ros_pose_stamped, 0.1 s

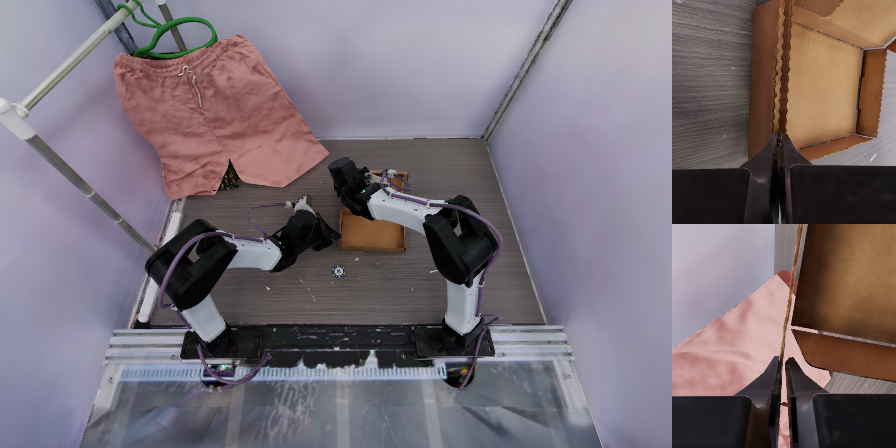R 469 -13 146, 87 -3 -50, -50 -6 -86, 1. L 307 -1 47, 65 -52 -55, 2 -71 70, 0. Camera -116 -7 855, 49 1 -87, -1 -100 -1
right_pose: {position: {x: 0.4690, y: -0.0132, z: 0.1461}, orientation: {x: -0.626, y: 0.598, z: -0.373, w: 0.334}}
right_gripper: {position: 0.0013}
left_pose: {position: {x: 0.3068, y: -0.0015, z: 0.0473}, orientation: {x: 0.869, y: 0.139, z: 0.318, w: 0.353}}
left_gripper: {position: 0.0000}

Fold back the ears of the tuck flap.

right_pose: {position: {x: 0.4681, y: -0.0141, z: 0.1464}, orientation: {x: -0.644, y: 0.578, z: -0.386, w: 0.318}}
right_gripper: {position: 0.0000}
left_pose: {position: {x: 0.3071, y: -0.0014, z: 0.0473}, orientation: {x: 0.869, y: 0.139, z: 0.319, w: 0.352}}
